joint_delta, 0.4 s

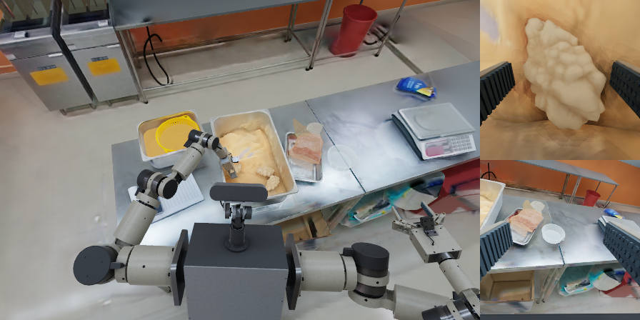R joints 158 27 136 119 117 -91 -151, 170 -523 442, 93 0 -36, 11 -96 26, 76. L joints -45 112 69 -13 6 -75 -132, 524 27 46, 19 -26 -95, -95 -29 -11, 76. Camera -183 1 1189, 56 0 -83, 3 -100 2

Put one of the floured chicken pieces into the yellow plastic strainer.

L500500501500499500500495
